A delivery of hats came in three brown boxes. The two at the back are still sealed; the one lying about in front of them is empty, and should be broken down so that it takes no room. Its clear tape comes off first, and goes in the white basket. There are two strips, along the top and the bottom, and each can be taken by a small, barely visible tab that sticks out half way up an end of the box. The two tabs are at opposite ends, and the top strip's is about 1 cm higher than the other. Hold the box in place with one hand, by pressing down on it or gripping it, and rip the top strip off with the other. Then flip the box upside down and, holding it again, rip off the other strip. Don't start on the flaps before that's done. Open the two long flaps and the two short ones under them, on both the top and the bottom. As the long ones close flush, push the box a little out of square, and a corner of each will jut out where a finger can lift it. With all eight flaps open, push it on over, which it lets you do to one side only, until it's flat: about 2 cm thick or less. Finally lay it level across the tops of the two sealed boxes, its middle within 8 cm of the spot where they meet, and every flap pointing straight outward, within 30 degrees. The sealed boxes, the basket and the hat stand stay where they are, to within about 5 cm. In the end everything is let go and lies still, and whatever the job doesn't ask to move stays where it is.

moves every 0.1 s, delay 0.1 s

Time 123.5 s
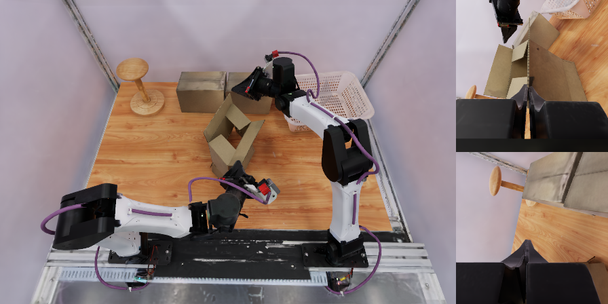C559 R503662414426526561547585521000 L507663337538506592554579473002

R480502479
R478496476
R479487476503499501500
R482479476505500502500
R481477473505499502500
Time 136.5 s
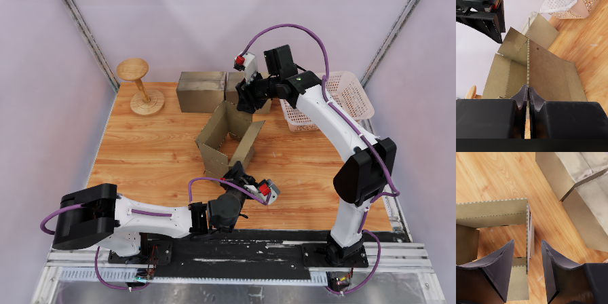C559 R507656388430559540552504585043 L508663337538506592554580472002

R494502505
R493502504
R493504504
R492507502
R492511500501499502500
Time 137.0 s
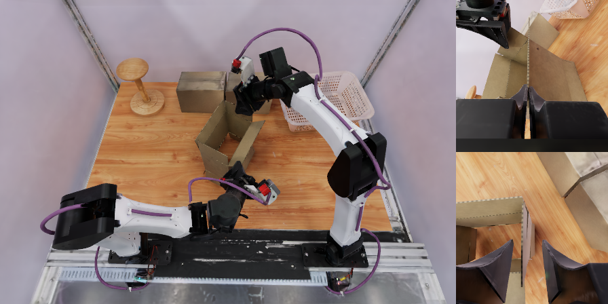C559 R506660390431561539552505585043 L508663337538506592554580472002

R493510499
R495504499
R496496501
R496496500
R496497499
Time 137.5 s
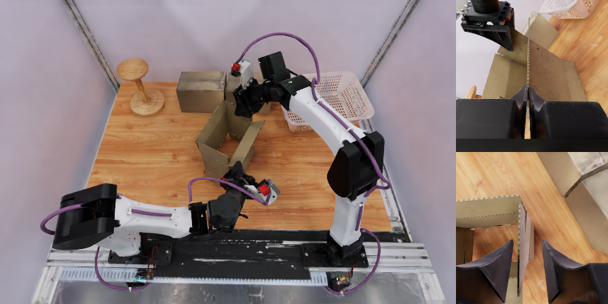C559 R506663390431561539552505585043 L508663337538506592554580472002

R497498499
R497498498
R498497497
R498498497
R498498497
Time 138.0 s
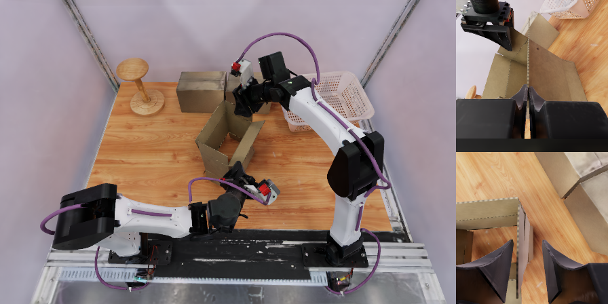C559 R506663391431560539552505585043 L508663337538506592554580472002

R498497497
R498497498
R499497498
R499497499
R500497499
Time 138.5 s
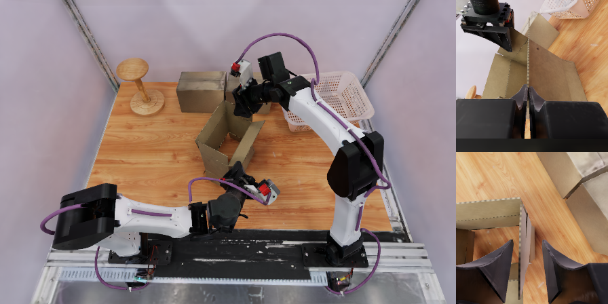C559 R505663390430560538552506585043 L508663337538506592554580472002

R500497499
R500497499
R500498500
R501498500
R501497500
R501498500
R501498500
R501498500
R501498500
R501498500
R501498500500500500460
R501498500500500500460
R501499500500500500469
R502499503
R502500503
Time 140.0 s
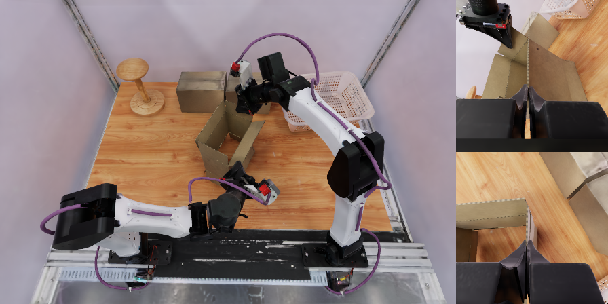C559 R505663389429560537551507586003 L508663337538506592554580472002

R502499503
R502500503
R502500503
R502499504501501499498
R503498504501502499498
R504494508502507499499 L500498500499501499499
R506490511502512499499 L500496500497501497499
R509488516503521500498 L499494501496501493499
R513486520504528501498 L499493500494500490499
R515487521505532501498 L499493501493500488499
R516490521506533502498 L500495502493500487499
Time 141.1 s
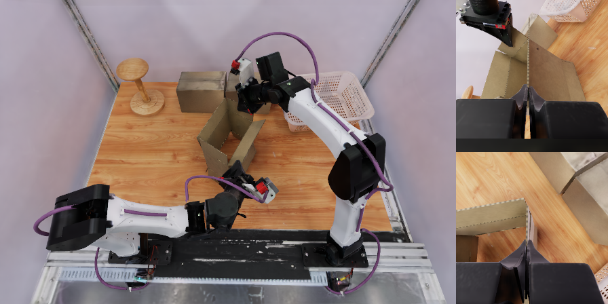C559 R507662390439562549565506575002 L507661336540506591558575469002

R516491521507534502498 L499496503492500488499
R518493521507534502498 L499497503492499488499
R519493519506535502498 L499497503492499488499
R520492518507535502498 L498496503492499488499
R521493516507535502498 L499496503492499487499
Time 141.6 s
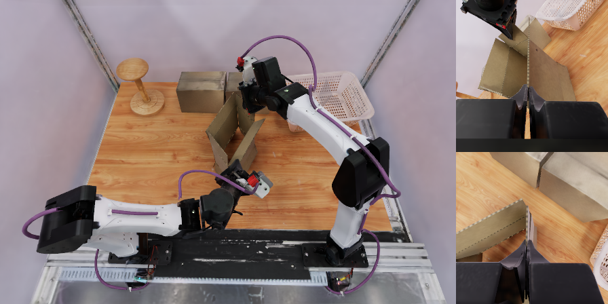C559 R512662394460562568587502550002 L506660337542508590568564463002

R523493515507535502498 L498496503492499487499
R524493513506536502498 L499496503493499487499
R524494511506536502498 L499496503493499487499
R525495509505536501498 L498496503493499487499
R526497507504536501498 L498497503492499487499
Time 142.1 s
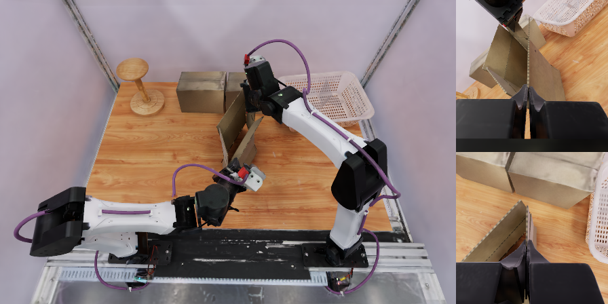C559 R518661395485559579598500518003 L505659338543508590576551459002

R525498505504535500498 L497497503492499487499
R523502504503535500498 L496499504492499488499
R519507504502532499498 L496502504493499491499
R516508503501528499498 L496504504493499493499
R512508504501522499498 L497504503495499495499
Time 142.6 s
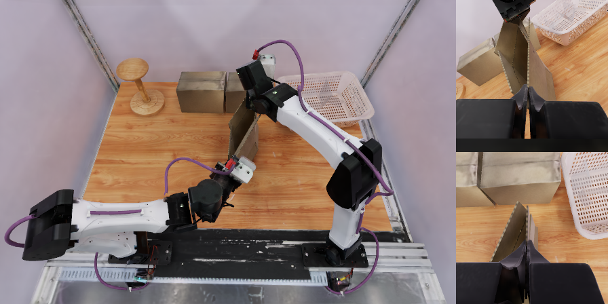C559 R523658396511557582599501486003 L504656339544507590583536457002

R508508504501516500498 L498504502496499497499
R506507505501512499498 L499505501497499499499
R505508505501509499498 L499505501
R504508505501507499498 L499505501
R503508505501506499498 L499505501
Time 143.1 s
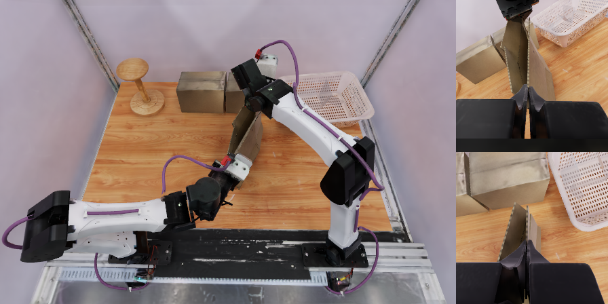C559 R524658396518557580597501478003 L503656339544507590584532457002

R503508505501506499498 L499505501
R503507505501506499498 L499505501
R502506505502505499498 L500504501
R503502505502504499498 L500502500
R504498504503503499498
